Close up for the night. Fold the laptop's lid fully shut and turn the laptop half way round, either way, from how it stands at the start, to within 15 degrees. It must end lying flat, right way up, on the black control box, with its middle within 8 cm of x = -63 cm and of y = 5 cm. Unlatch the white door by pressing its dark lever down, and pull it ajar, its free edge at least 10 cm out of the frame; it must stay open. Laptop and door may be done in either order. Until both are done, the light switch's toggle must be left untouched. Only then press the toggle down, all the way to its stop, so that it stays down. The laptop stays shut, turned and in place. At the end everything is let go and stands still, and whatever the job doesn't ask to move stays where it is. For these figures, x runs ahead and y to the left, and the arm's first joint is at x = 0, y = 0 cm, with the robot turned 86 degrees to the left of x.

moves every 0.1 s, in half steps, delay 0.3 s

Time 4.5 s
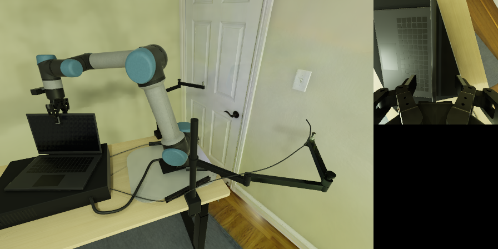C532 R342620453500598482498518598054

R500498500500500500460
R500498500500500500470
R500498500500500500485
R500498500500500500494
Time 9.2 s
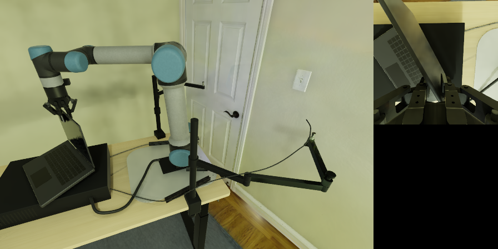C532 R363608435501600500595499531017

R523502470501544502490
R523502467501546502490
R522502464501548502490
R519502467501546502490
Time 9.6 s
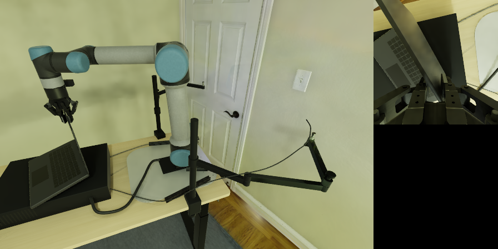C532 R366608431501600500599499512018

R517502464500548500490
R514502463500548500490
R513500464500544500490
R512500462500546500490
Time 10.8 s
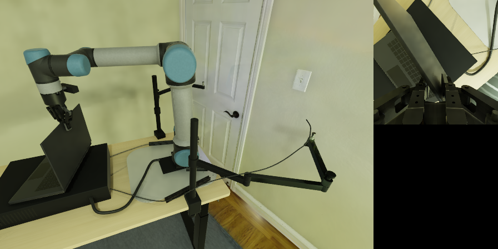C532 R372608417501600500590500456019

R491502457500548500490
R489502458500548500490
R487502459500546500490
R485502458500546500490
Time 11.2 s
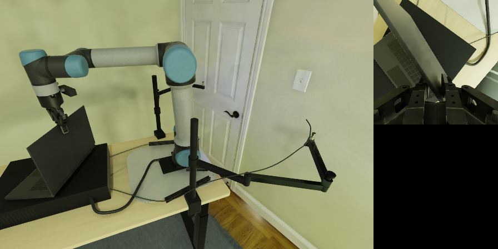C532 R371608412500600500580500440019

R485502458500548500490
R484502461500546500490
R481504460500546500490
R479504459500548500490
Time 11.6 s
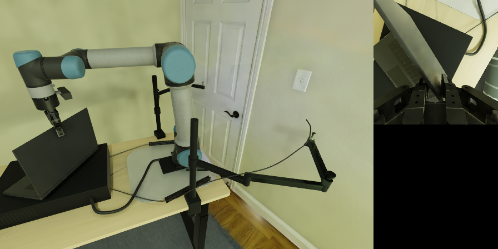C532 R370608407500600500567500426019

R478504462500546500490
R475504461500548500490
R473502462500548500490
R474502464500546500490
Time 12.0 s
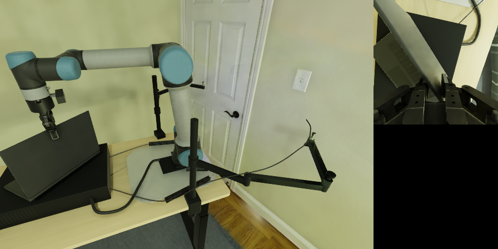C532 R368608402500600500551500414019

R471502466500546500490
R469504467500548500490
R468504469500546500490
R466504470499546498490
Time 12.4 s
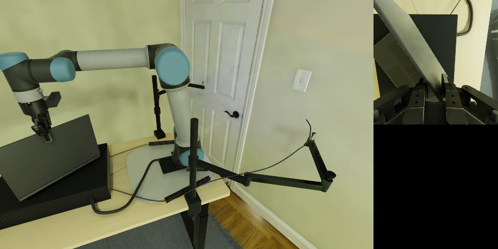C532 R365608398500600500534500406019

R464504469499548498490
R463504472499546498490
R461504473500546500490
R459504474500548500490
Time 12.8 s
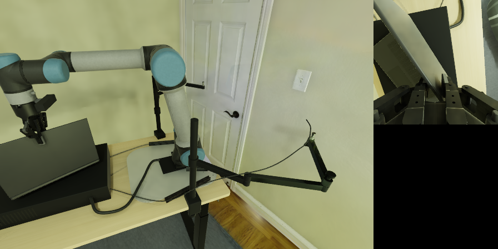C532 R362608394500600500515500401019

R461504478500546500490
R459506479500546500490
R458508481500548500490
R457510482500546500490
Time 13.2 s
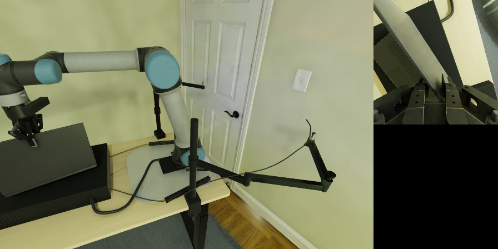C532 R357608391500600500496500400020

R458514484499544498490
R459516487499542498490
R462518488499540498490
R465516489500536500490
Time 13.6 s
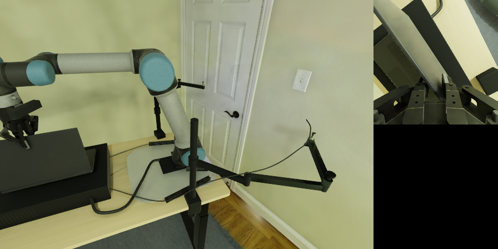C532 R352608388500600500477500403020

R470520491500530500490
R474520493500526500490
R477522494500522500490
R479522495500520500490
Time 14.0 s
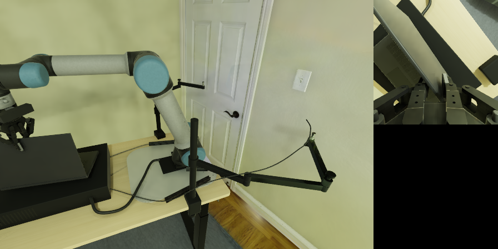C532 R348610387500600500461500408020

R482520496500516500490
R486520496500512500490
R489520497500510500490
R491520496500508500490
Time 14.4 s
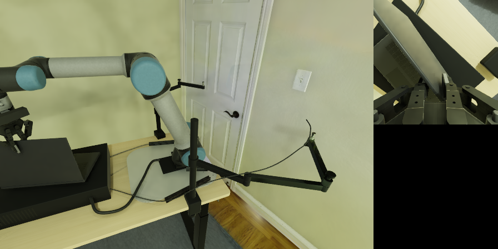C532 R345612386500600500453500412021

R492518497500506500490
R494520497
R495520496499504498490
R495518496
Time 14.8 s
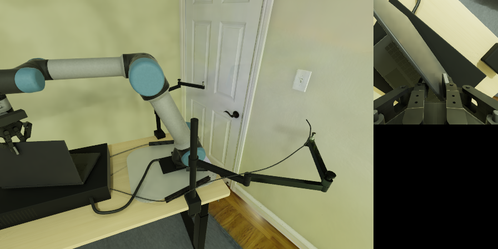C532 R344613386500600500449500414021

R498518496
R498518496499500498490
R498518496
R500518496499496498490
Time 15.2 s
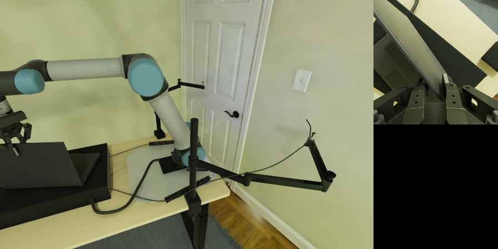C532 R343614386500600501448500415021

R500518496
R500518496499494498490
R501518497500494500490
R501518497500492500490
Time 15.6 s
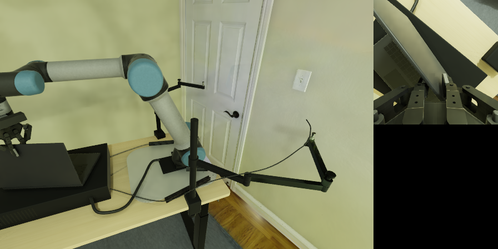C532 R343615386500600501448500414021

R499518498500492500490
R499516498500492500490
R499514498
R499512498
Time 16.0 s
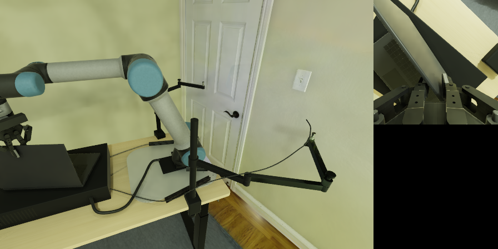C532 R343617386500600501450500413020

R499512498
R499510498
R499510498
R499508498
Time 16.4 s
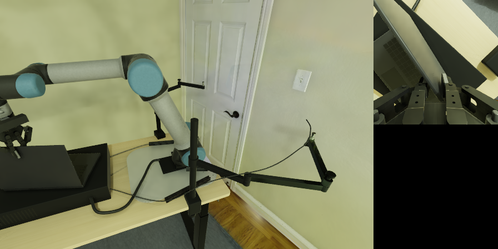C532 R343617386500600501453500412019

R499506498
R500506500
R500506500
R500506500
R500506500
R500506500
R500506500
R500506500
R500506500
R499506512499494498514
R499506523499486498505
R498504530499482498505
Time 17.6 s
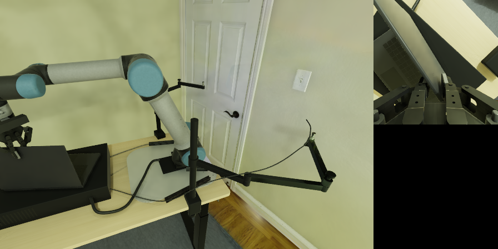C532 R343618386500600501453500412019

R496504540499476498538
R497504547499474498539
R498502551500472500528
R498502551500472500533
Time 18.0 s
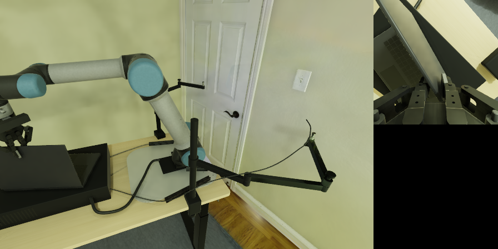C532 R343618387500600500457500409023

R498506553500472500531
R498508553500472500516
R498512553500472500507
R498512551500472500507
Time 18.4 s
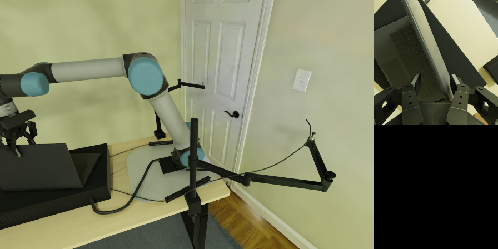C532 R343618392500600500468500405052

R498514553502472499507
R498514553501472497500
R498516553501472497500
R498516553501474497500
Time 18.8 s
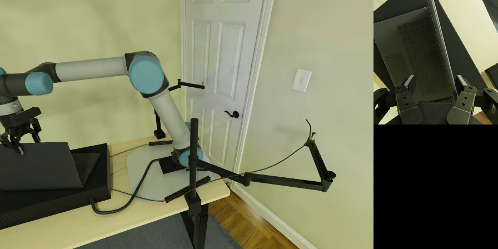C532 R342619397499600500480500402063

R498518553500476500500
R500520552500478500500
R500520552500478500500
R499520550500482500500
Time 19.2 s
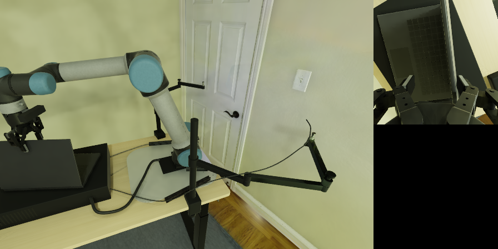C532 R342621403500600500492500400067

R498522548501486497500
R500524547501490497500
R500526547501492497500
R499526546
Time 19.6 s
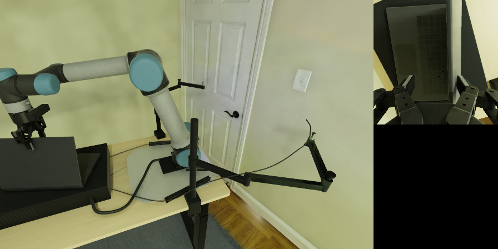C532 R342623408499600500501500400067

R499528546
R499530546
R500530547
R499530546
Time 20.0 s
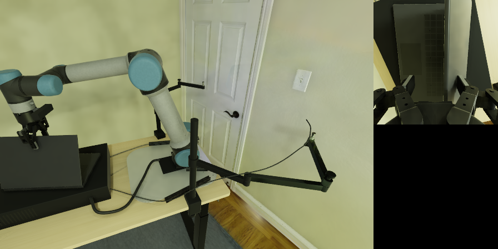C532 R342625413500600500505500400067

R499532546
R499532546
R501534545
R500532543
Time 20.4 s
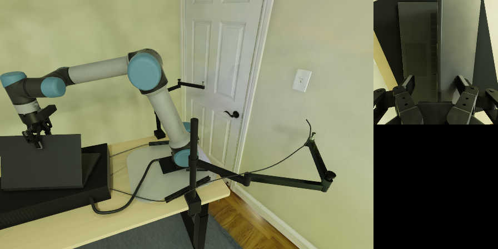C532 R341629418500600500506500400067

R500534543
R499534541
R501536540
R501536540
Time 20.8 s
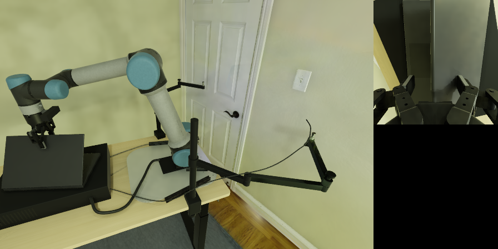C532 R341632422500600500506500400067

R500538538
R500540538
R500542538
R501544536
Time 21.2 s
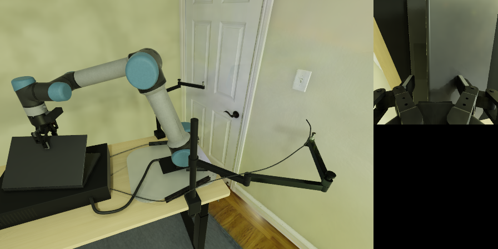C532 R341636426500600500506500400067

R501546536
R500548534
R502550533
R501550531
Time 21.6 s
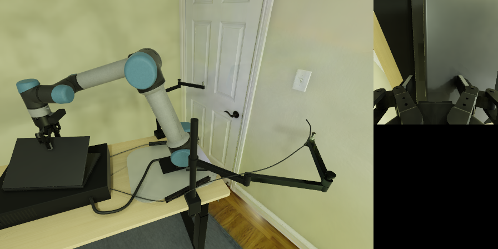C532 R340640430500600500506500400067

R502550529
R502552529
R502552529
R501552527
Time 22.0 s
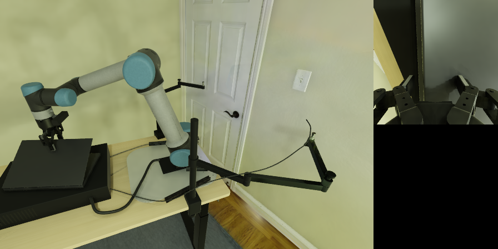C532 R340644433500600500506500400067

R502552526
R501554524
R501554524
R502554521
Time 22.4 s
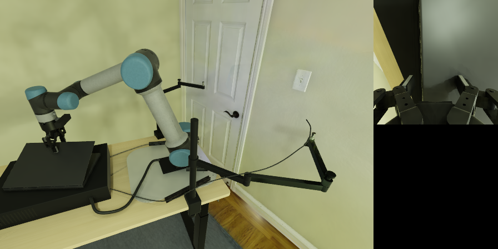C532 R340649436500600500506500400067

R502554521
R501554520
R501556520
R502550517
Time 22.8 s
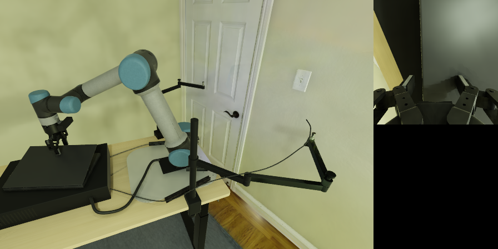C532 R340655438500600500506500400067

R503546514
R505542513
R504540512
R504538512
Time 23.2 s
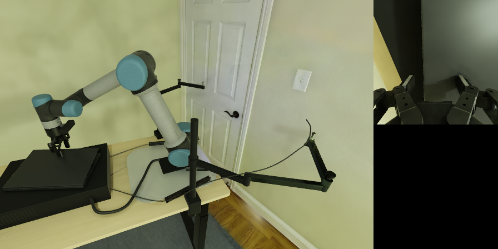C532 R340660439500600500506500400067

R503538510
R503538510
R503530510
R505524509
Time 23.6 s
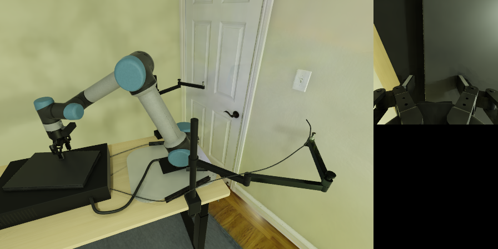C532 R340664440500600500506500400067

R505506509
R504490507
R506478506
R504466507
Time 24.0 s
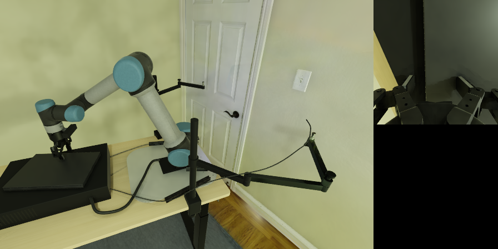C532 R339666441499600500506500400067

R503468505
R501462506
R501460506
R501464506
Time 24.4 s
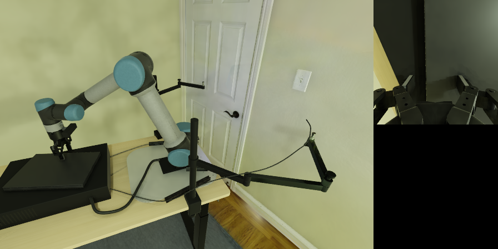C532 R340665441500600500506500400067

R501460506500500500478
R501458506500500500478
R501456506500500500460
R498454505500502500460
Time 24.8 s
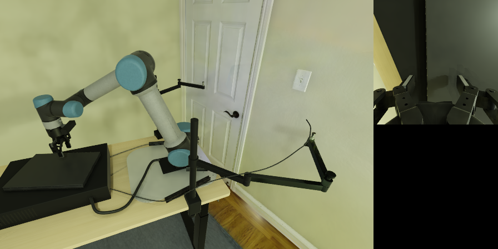C532 R340660441500600500506500400067

R498458505500502500460
R498462505500502500460
R500472504500502500463
R500482504500502500473
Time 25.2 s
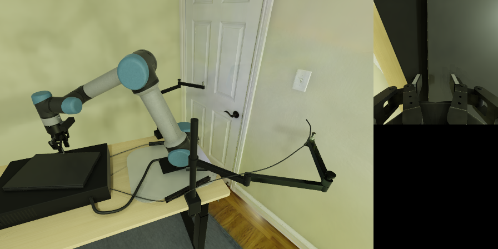C532 R340656441500600500506500400041

R501488506500500500477
R500492504500500500488
R500494504
R500496504
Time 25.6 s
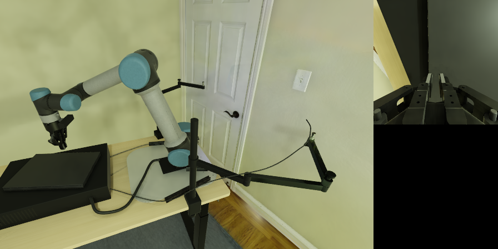C532 R340652441500600500506500400007

R500496504
R500498504
hold
hold
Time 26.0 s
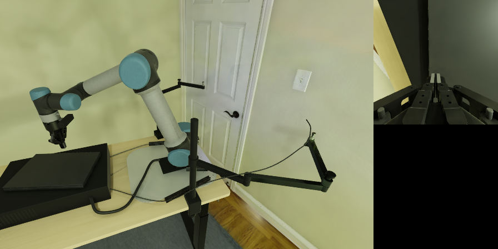C532 R340652441500600500506500400001

hold
hold
hold
R504494486500498500499
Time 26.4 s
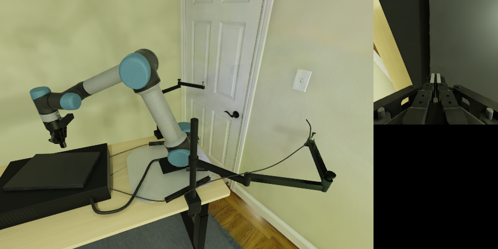C532 R340652442500600500506500400001

R518476448498490501499
R540446391499478503499
R576412322497462504499
R621378258498444505499
R608398294497452504499
R654378260497442506499
R625410321497456504499
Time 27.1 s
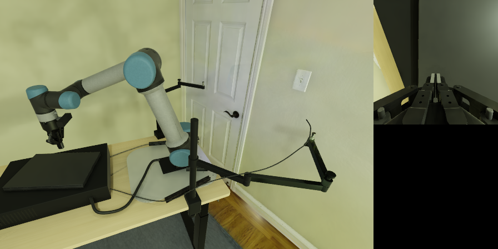C532 R344646431499600500513500401001

R679386286496442505499
R645414338497454504499
R712386302496440505499
R672414350497452504499
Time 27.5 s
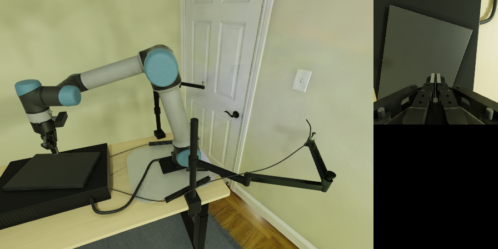C532 R359631405497600498535499406001

R744386324496436505499
R696414370496450502499
R768392356495434503499
R712418395496450502499
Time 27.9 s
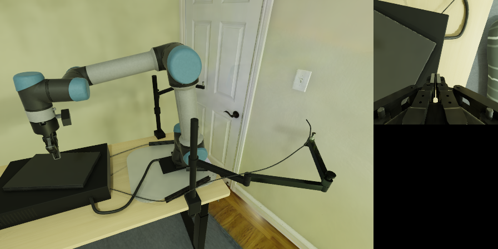C532 R379619383495600496554499416001

R781398395495434503499
R721424426496450502499
R783408437495436503499
R720434458496450502499
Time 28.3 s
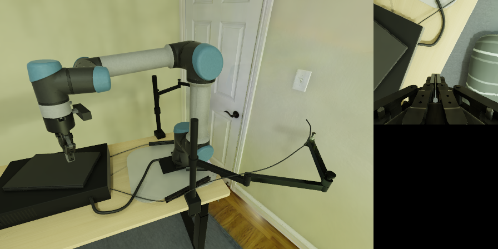C532 R406606366495600493572499431001

R774420475495438503499
R711442488496452502499
R753434509495442503499
R774430534495434503499
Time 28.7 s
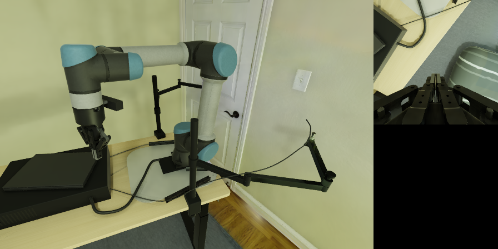C532 R436595358495599489587499450001

R722446535496446502499
R728446554496444502499
R709454566496448502499
R689460570496452500499
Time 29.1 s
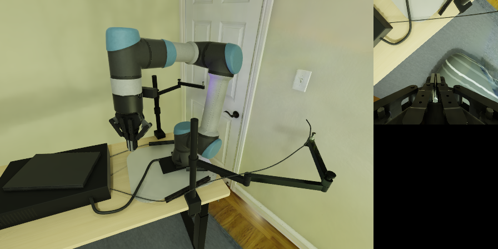C532 R465586358496599486596499471001

R648472562496460500499
R601484546497472499499
R561494529500484500499
R533500514502490499499
